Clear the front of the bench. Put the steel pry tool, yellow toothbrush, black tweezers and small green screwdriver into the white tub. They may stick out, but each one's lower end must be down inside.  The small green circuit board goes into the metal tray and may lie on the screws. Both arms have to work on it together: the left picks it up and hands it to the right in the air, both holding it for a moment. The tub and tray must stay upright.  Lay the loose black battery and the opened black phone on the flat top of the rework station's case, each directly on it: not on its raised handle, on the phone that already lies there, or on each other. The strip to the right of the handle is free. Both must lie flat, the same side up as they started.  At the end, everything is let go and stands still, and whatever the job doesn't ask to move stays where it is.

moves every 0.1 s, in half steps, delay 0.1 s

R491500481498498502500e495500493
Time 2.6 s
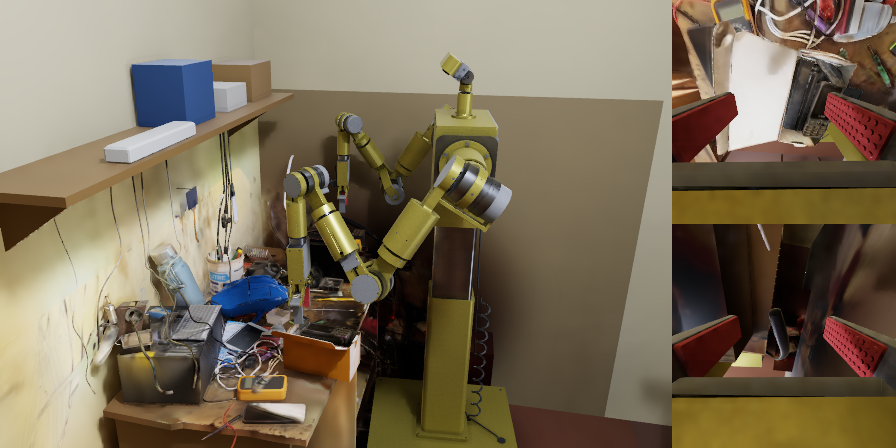C520 R509688801500600500510500600085e554659807 L481688587503600498514502599085e521658571

R472502427495490505500e486500470
R452498361491480509500e472496445
R448490305488474514500e465492424
R460478271484470516500e463488412
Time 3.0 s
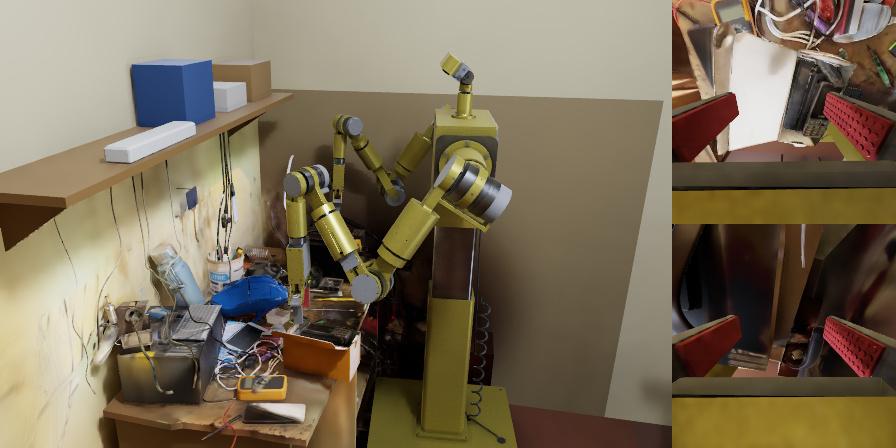C520 R501688780494600494500506600085e551658799 L481688587503600498514502599085e521658571

R480466262484468516500e465482408
R501462282484470514500e472480413
R515464322485476510500e482482428
R517476395493486505500e490488457
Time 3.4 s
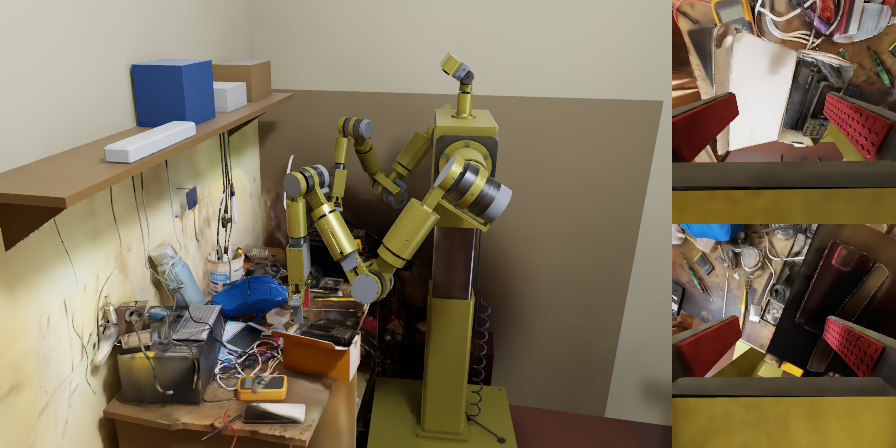C520 R497681732485597480478517596085e544655782 L481688587503600498514502599085e521658571

R511492460498494502500e498496484
R503500493
hold
hold
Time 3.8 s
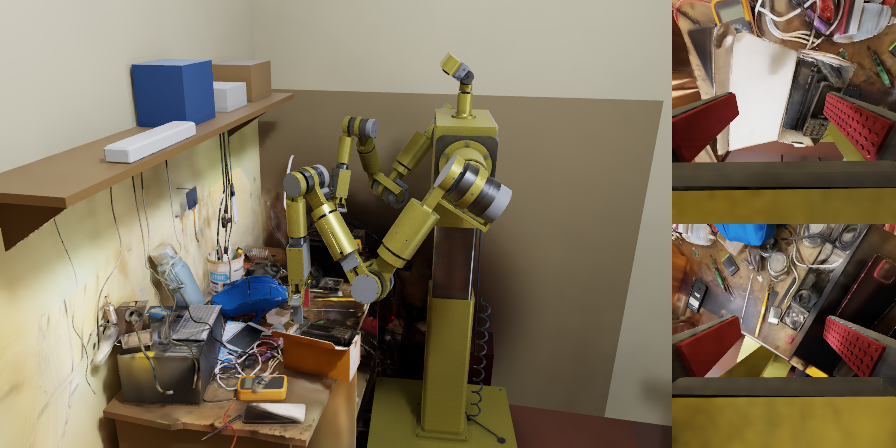C520 R499678723485596477473518595085e543653777 L481688587503600498514502599085e521658571

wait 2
R499502494498498500500e502502500
R493512479498496502500e504504497
R484524458496494503500e505506493
R475534441494492503500e506506487
R468544428495490507500e508508485
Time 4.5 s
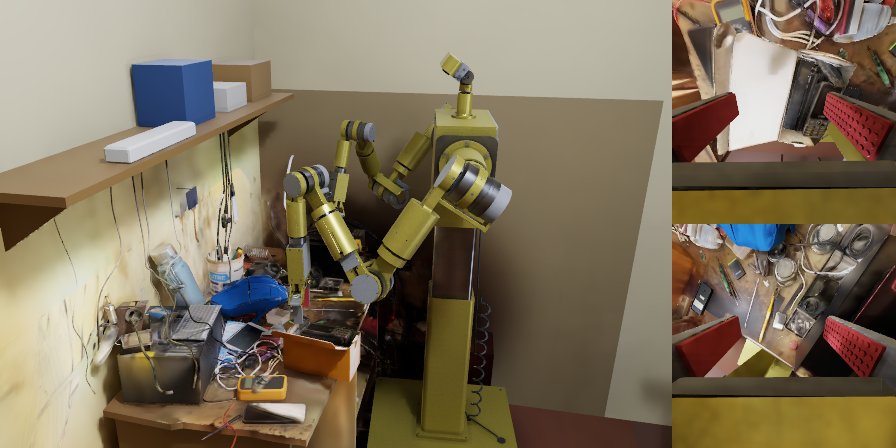C520 R496681716483595474470520593085e543654776 L481688587503600498514502599085e521658571

R464554418495486509500e510510482
R461562413495484511500e511510480
R459566409496484515500e511510478
R459572411498482516500e513512478
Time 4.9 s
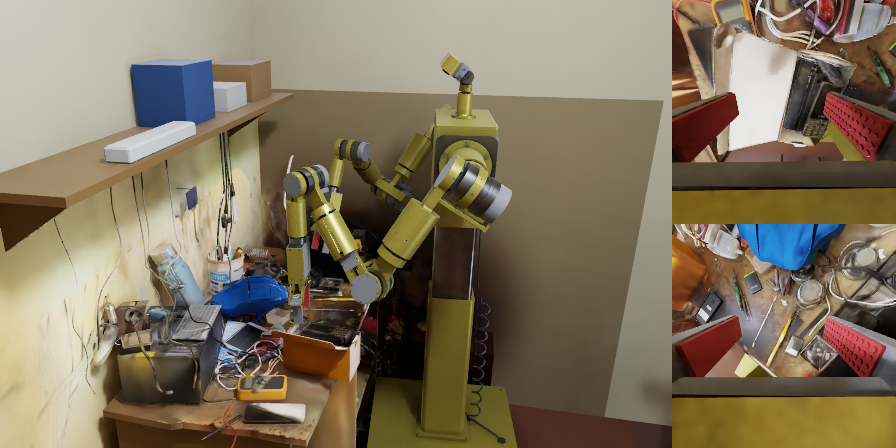C520 R486693697478592468458521588085e545656772 L481688587503600498514502599085e521658571

R461576413499480520500e515512478
R468574418499478520500e515512480
R475572423501476520500e513510478
R478568430501478522500e513508480
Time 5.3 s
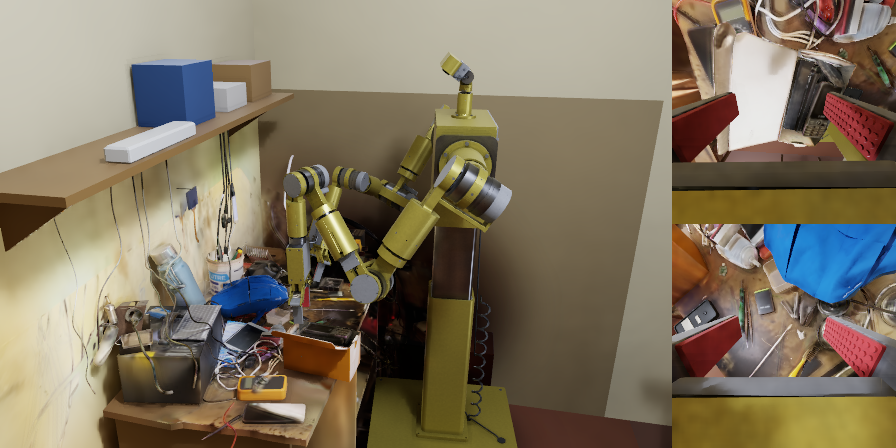C520 R479707681471588463444515581085e548658768 L481688587503600498514502599085e521658571

R485558439501478520500e512508482
R493550449503480518500e510506482
R496542458502484514500e508504485
R499530468501486510500e507502489
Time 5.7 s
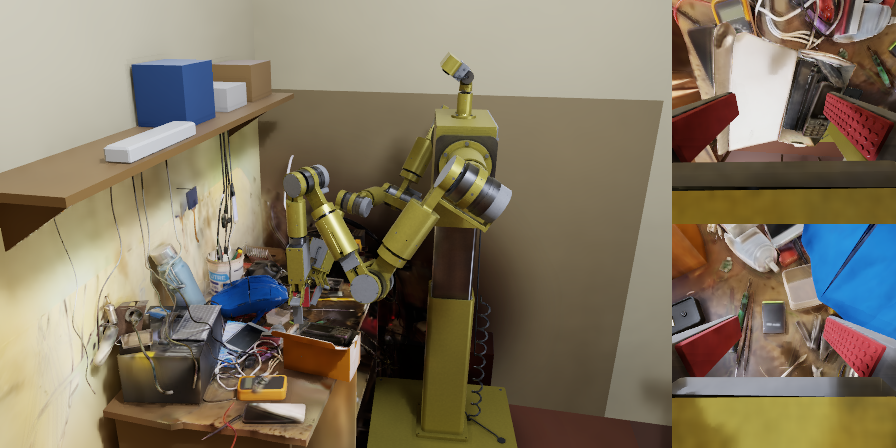C520 R474721666463583458428503570085e550659764 L481688587503600498514502599085e521658571

R500516484501492506500e503502493
R501506494e502502498
hold
hold
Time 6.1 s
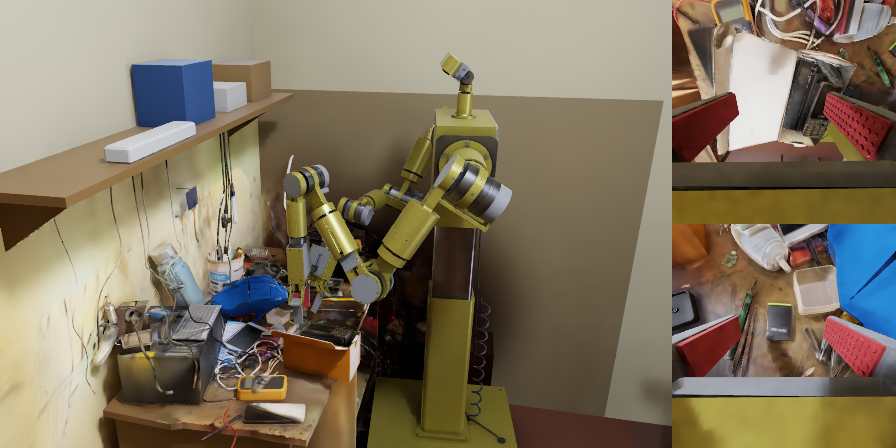C520 R474724663462582457425500566085e551660763 L481688587503600498514502599085e521658571

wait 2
R500504500500500500465
R502508498500500500465
R504508497500500500473
R502508500500500500493e491494507
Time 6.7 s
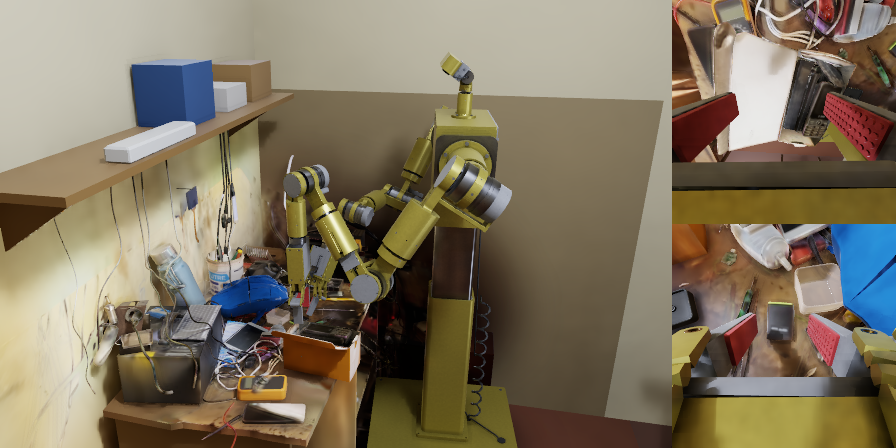C520 R474725662462582457425500566049e551660763 L481688587503600498514502599085e521658571

R502506500500500500507e489492508
R500504500
R502506498
R502506500
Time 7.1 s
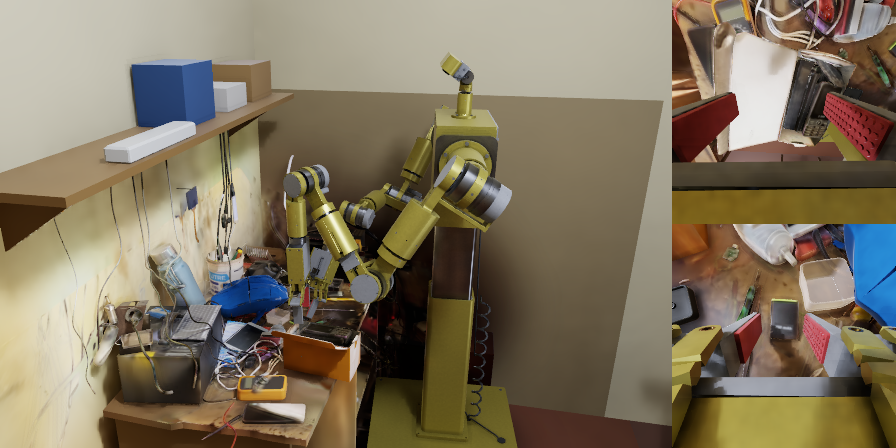C520 R475726662462582456425500566048e551660764 L481688587503600498514502599085e521658571

R500506500
R500504500
R500504500
R500504500
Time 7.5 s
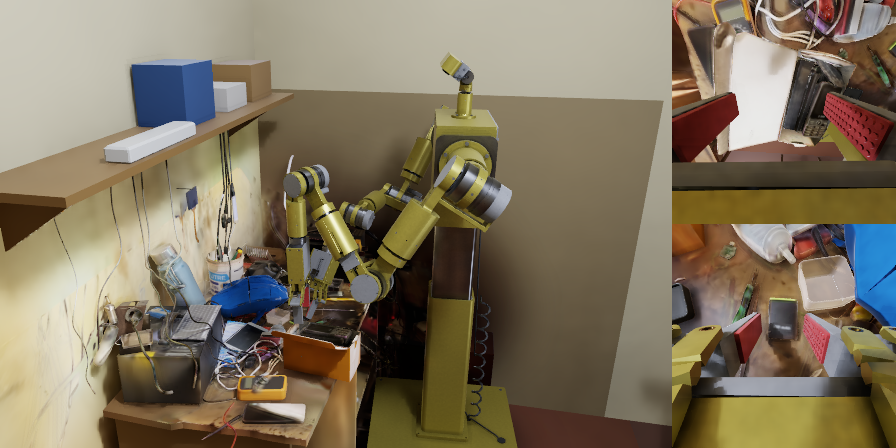C520 R475727662462582457425500566048e551660764 L481688587503600498514502599085e521658571

R502504500
R502504500
R500506500
R500506500
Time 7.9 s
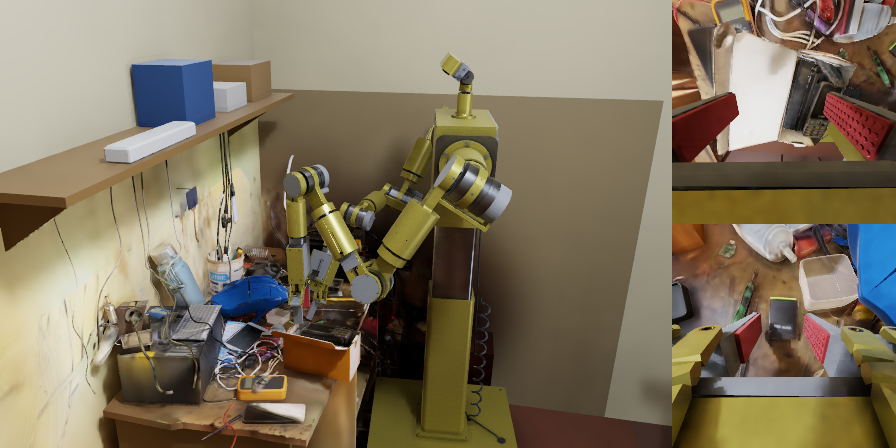C520 R475728662462582456425500566048e551660763 L481688587503600498514502599085e521658571

R500504500
R500504500
R500504500
hold
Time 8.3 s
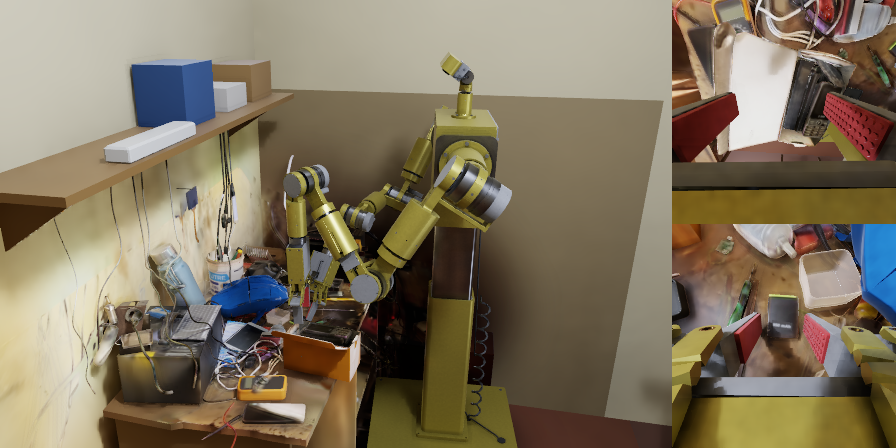C520 R475729662462582457425500566048e551660763 L481688587503600498514502599085e521658571

hold
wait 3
R500504500
R500504500
R500504500
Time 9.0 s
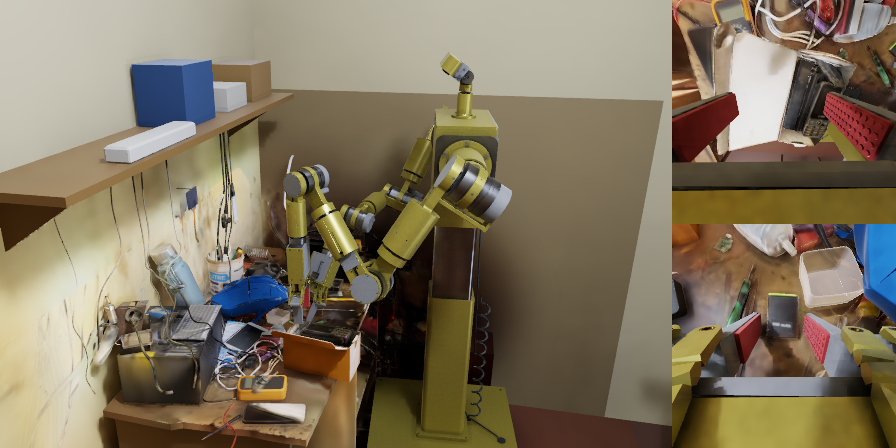C520 R475730662462582457425500566048e551660763 L481688587503600498514502599085e521658571

hold
R500502500500500500495
R500500500500500500495
R500500500500500500495
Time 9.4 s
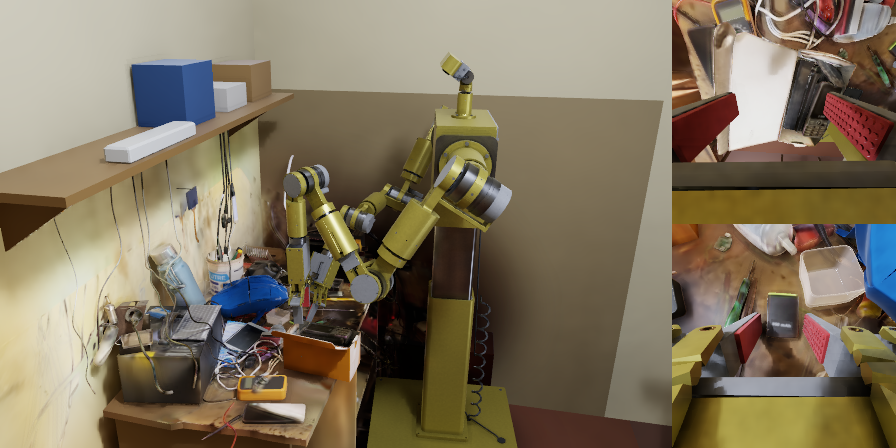C520 R475730662462582457425500566045e551660763 L481688587503600498514502599085e521658571

R506504499500500500492
R504498499500500500492
R502500500500500500492
R500500500500500500492
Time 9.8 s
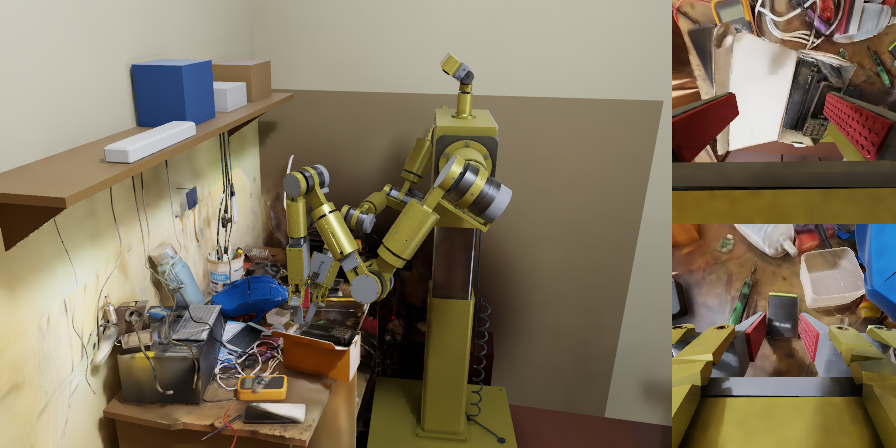C520 R475730662462581456425500566037e551660763 L481688587503600498514502599085e521658571

R500500500500500500495
R500500502500500500495
R500494502500500500506
R500488500
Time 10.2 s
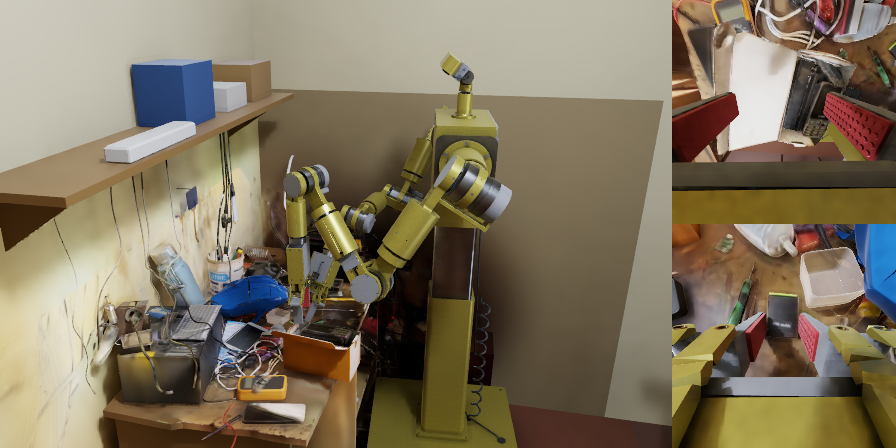C520 R475730662462581457425500566037e551660764 L481688587503600498514502599085e521658571

R500480498
R500474498
R498472500
R498472500
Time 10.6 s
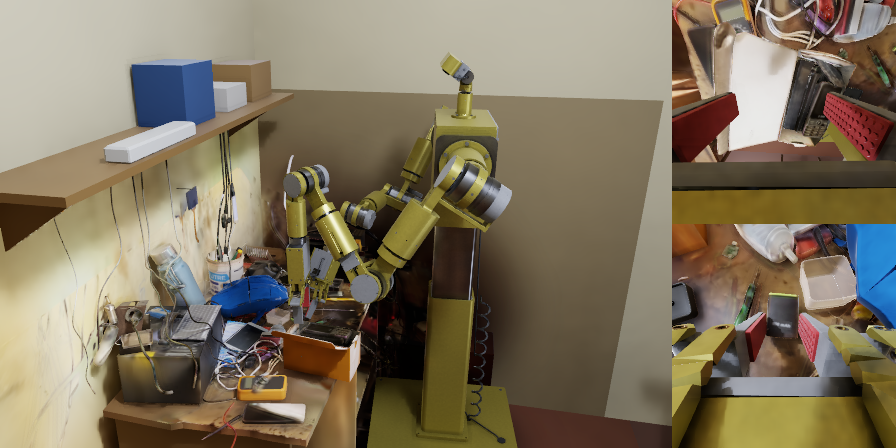C520 R476726662462582457425500566037e551660764 L481688587503600498514502599085e521658571

R500480500
R500478500
R500474500
R500472500
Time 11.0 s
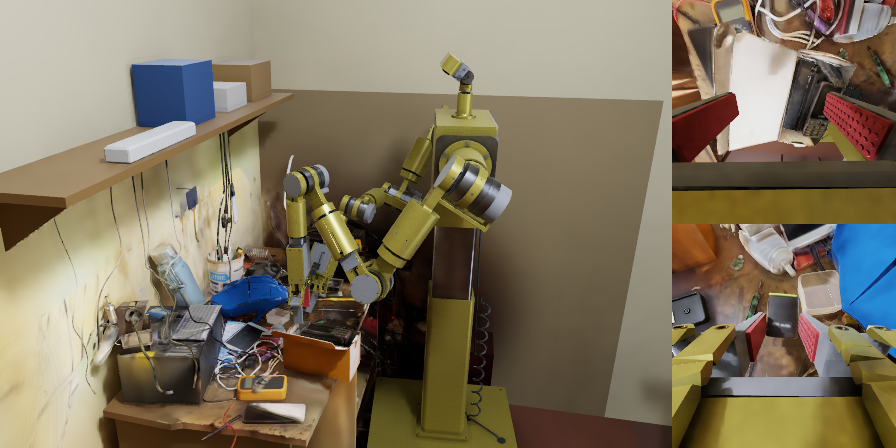C520 R476721662462582457425500566037e550659764 L481688587503600498514502599085e521658571

R500472498
R498476498
R498488500
hold
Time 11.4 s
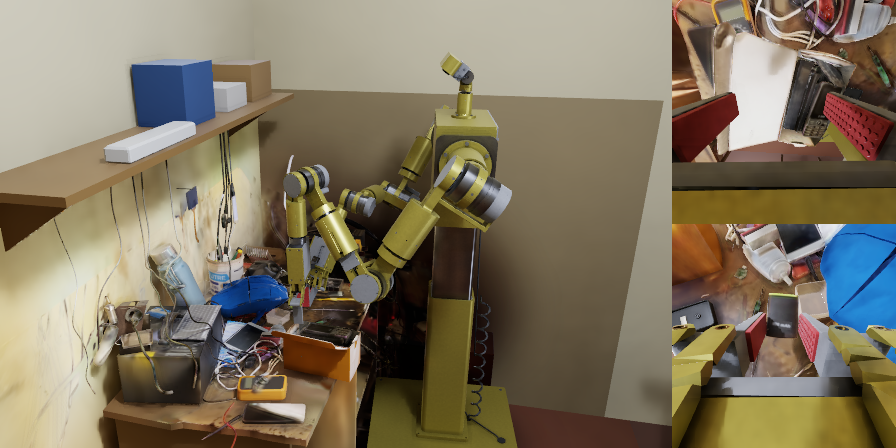C520 R476716662462582457425500566037e548657764 L481688587503600498514502599085e521658571

hold
hold
R501498506502502498500e496496501
R503496520501508492500e493494507
R506490540500516486500e489492520
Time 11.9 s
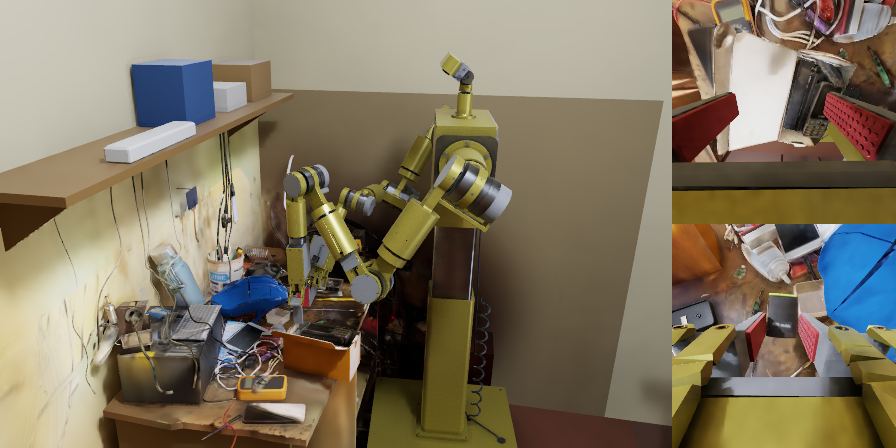C520 R476716663463583458426501567037e547657765 L481688587503600498514502599085e521658571

R509482561499526480500e482488529
R513476579501532476500e477482538
R519468592502536473500e474476542
R527460605506538471500e472472546
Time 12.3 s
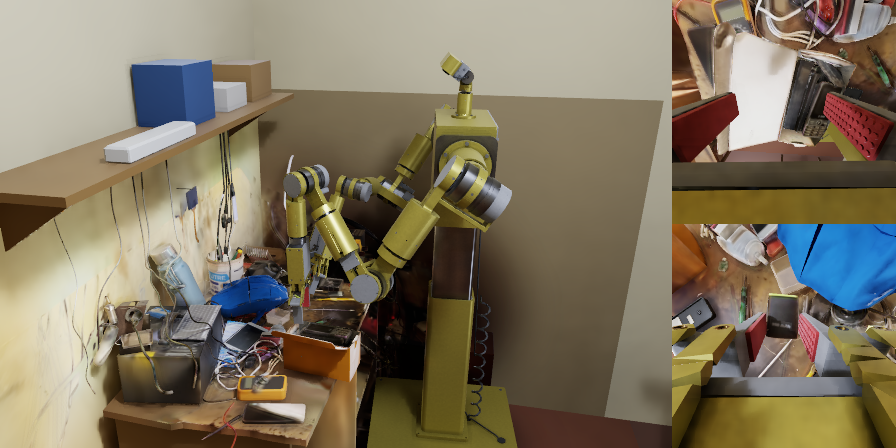C520 R479711677469589465443512581037e544654771 L481688587503600498514502599085e521658571

R536450614508540471500e471466551
R540442624510542474500e471462555
R545434631513542476500e472458559
R547432635517540479500e476456556
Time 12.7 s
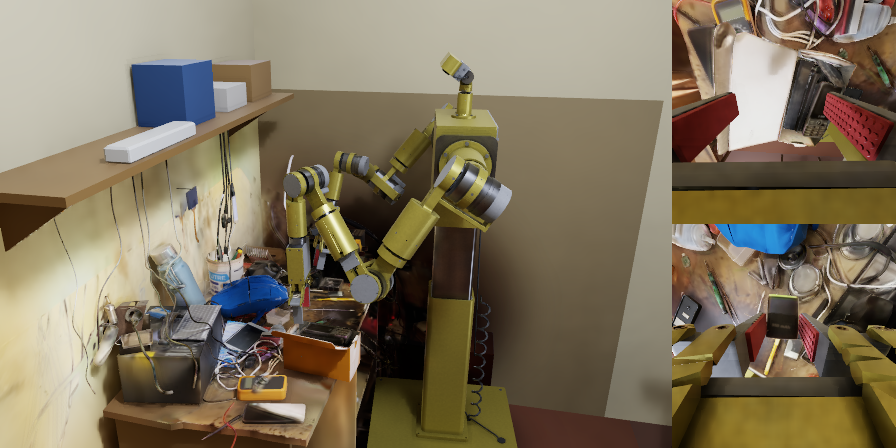C520 R488700703481596480476516596037e538646782 L481688587503600498514502599085e521658571

R550426636518538485500e477454554
R547426635519536491500e482456555
R543428629522532495500e485456549
R536430624522528497500e488456542
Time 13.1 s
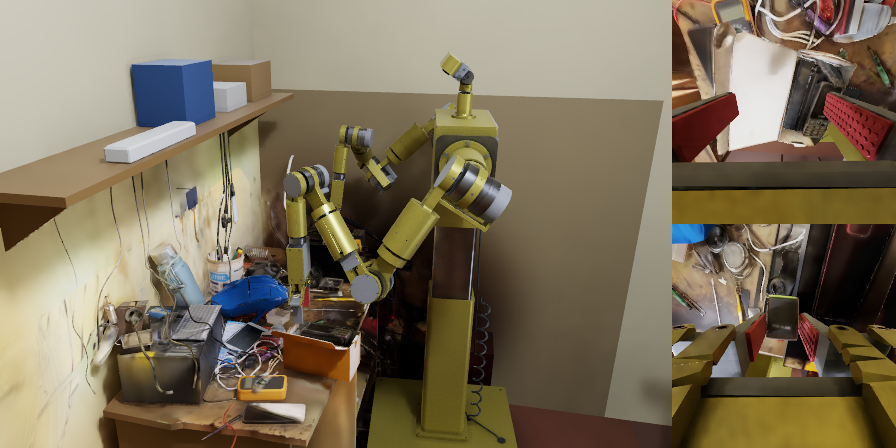C520 R500685733489599498507503600037e533637793 L481688587503600498514502599085e521658571

R529438607518524501500e491464538
R523450588517520504500e494470531
R515462565513514504500e497478521
R509478535507506503500e498488512
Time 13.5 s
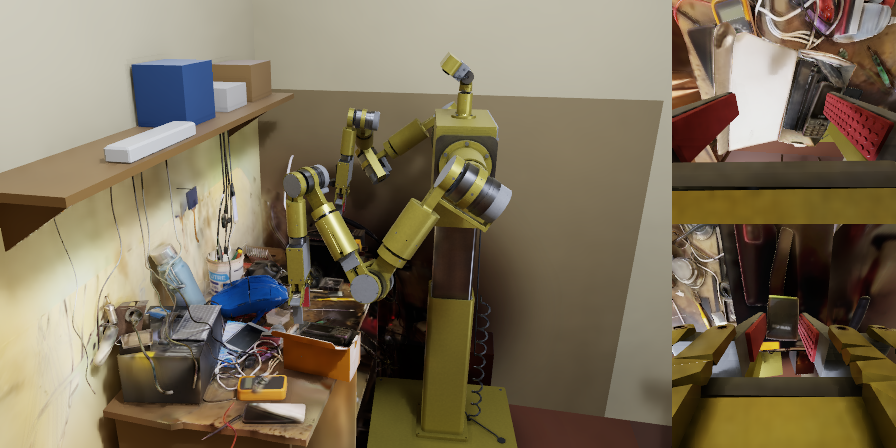C520 R506674753490599512523490597037e531630800 L481688587503600498514502599085e521658571

R502492514e499496506
hold
hold
hold
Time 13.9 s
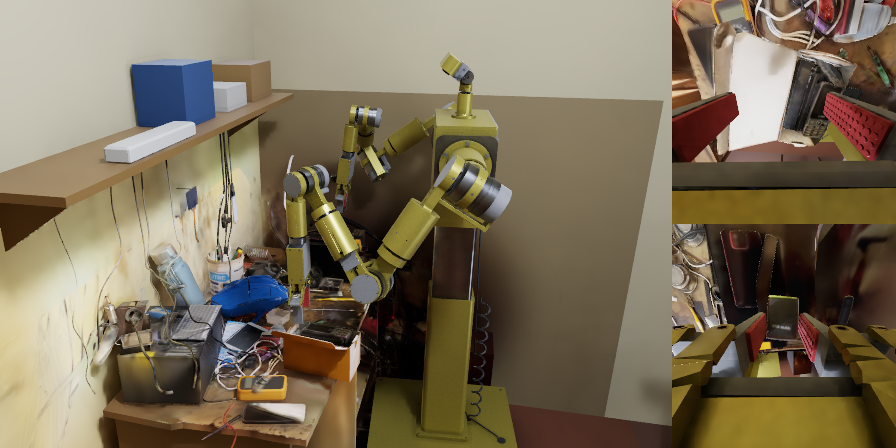C520 R507671757489598516526487596037e531628802 L481688587503600498514502599085e521658571

hold
R500500500500502500500e500500500
R498502502500506498500e500500500
R496502503498514498500e500500500
R496502503498522500500e500502500
R495504505498526500500e500502498
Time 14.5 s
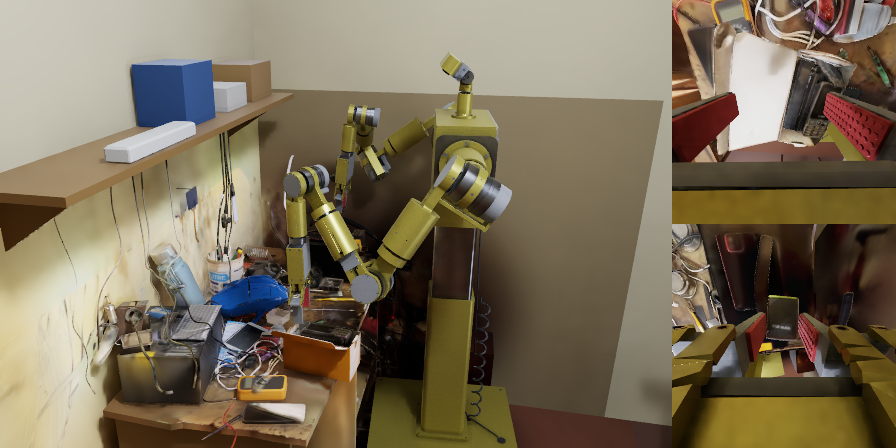C520 R506671758491598516533488594037e531628802 L481688587503600498514502599085e521658571

R493506505498530498500e500502500
R493506507498536498500e500502498
R493506509498542498500e502502498
R493508509498548498500e502504498
